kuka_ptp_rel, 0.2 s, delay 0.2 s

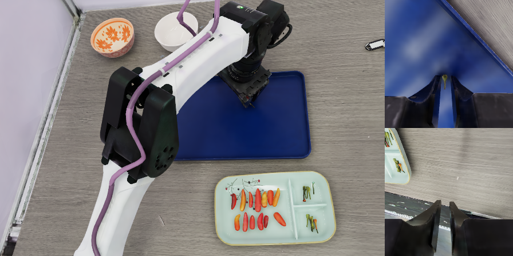R joints 14 65 47 -59 -13 18, 164 -211 104, 17 28 -95, -1 -96 -29, 13. L joints -32 143 126 -69 -17 -77, 424 60 19, 21 22 -95, 71 -70 -1, 16. Camera 0 0 704, 44 22 -87, 10 -97 -20

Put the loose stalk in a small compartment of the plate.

R: GRIP(12.9)
L: PTP_REL {A1 -0.04, A2 0.16, A3 0.88, A4 -0.74, A5 0.01, A6 0.01}
L: GRIP(0.0)
